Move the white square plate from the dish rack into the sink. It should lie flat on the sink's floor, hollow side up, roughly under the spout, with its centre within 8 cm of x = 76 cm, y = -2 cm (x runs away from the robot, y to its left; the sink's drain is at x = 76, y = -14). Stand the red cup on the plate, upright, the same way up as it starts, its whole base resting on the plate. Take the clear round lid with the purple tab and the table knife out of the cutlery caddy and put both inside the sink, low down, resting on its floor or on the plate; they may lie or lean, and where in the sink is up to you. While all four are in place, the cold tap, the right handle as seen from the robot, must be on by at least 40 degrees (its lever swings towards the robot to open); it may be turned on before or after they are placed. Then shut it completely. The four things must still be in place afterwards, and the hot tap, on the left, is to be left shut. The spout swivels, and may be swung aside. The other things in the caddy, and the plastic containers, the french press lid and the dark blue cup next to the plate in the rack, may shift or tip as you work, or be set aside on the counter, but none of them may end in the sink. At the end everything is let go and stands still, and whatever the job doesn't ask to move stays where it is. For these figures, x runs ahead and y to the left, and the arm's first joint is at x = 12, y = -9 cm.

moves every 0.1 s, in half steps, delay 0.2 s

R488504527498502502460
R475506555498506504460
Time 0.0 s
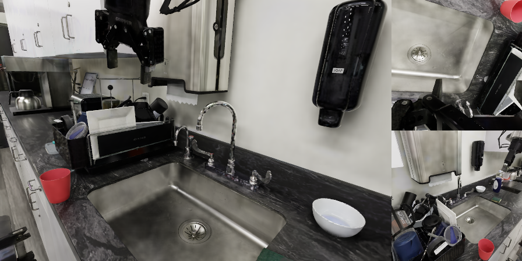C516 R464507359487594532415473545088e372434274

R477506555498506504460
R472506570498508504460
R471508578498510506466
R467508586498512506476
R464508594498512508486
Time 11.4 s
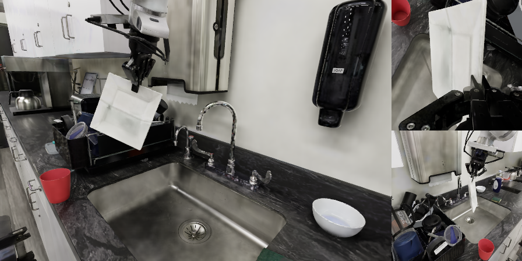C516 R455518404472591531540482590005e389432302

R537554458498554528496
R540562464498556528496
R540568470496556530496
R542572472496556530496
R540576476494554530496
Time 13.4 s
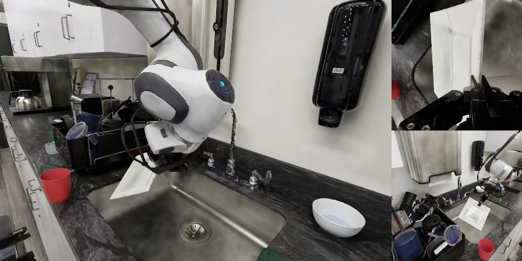C516 R474575389458573554584553493005e417445324

R529584524489546541496
R526584526491544544496
R528582528491544546496
R528582528491542546496
R532586530493540542496
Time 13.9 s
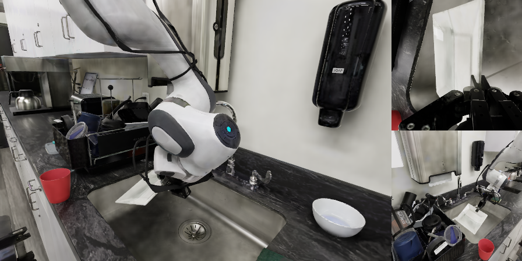C516 R477591391457569558565568466005e427456332

R534588532494536538496
R532582532496530534496
R534582534498522526496
R536584536501516520496
R538584536503512514496
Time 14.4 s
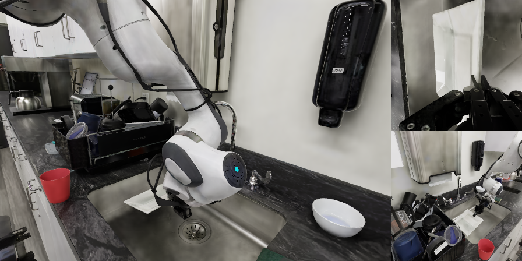C516 R481607396455566561543575451005e437471338

R532568532505510512496
R528562528505508510496
R527552524507508508496
R525544522507508508496
R521538519507508508496
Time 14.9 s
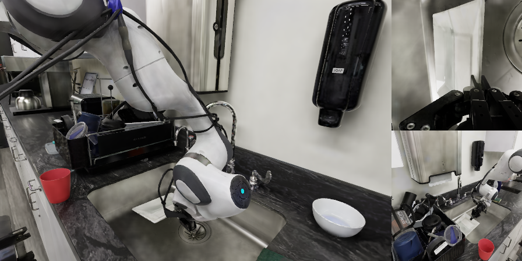C516 R486621400455565561540576449005e442484341

R519532517507508508496
R515526515507506508496
R513524511506506508496
R511526509504508506496
R510528507504508506496
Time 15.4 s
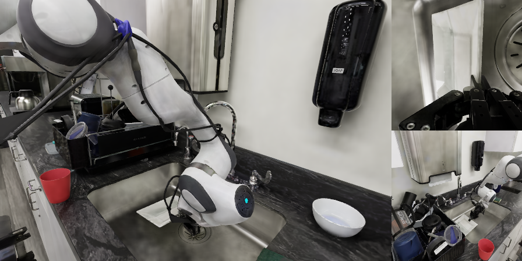C516 R489625403454563562539577450005e445491342

R508532506502508506496
R506530504502508506496
R504526502502506506496
R504524498502506504496
R502524496502508504496
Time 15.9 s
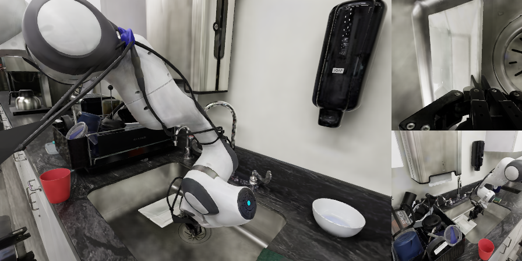C516 R490627405454563563538578450005e446493342

R502524494502508504496
R500524494502508504496
R502522494500506504496
R502520494
R502518494
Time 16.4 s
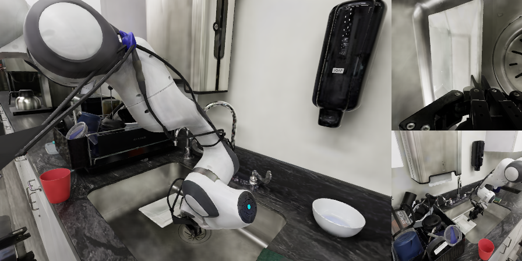C516 R490628405454561565536579451005e446495341

R504514496
R502512496
R502510496
R502508496
R502508496
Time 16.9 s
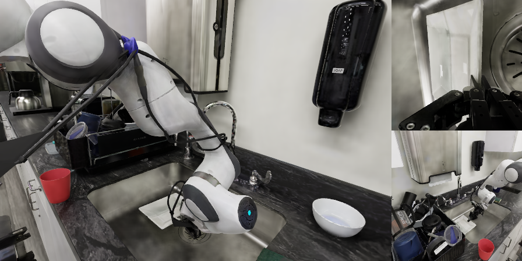C516 R490629405454560565535580451006e447496341

R502508496
R502508496
R502508496
R502506498
R502504498
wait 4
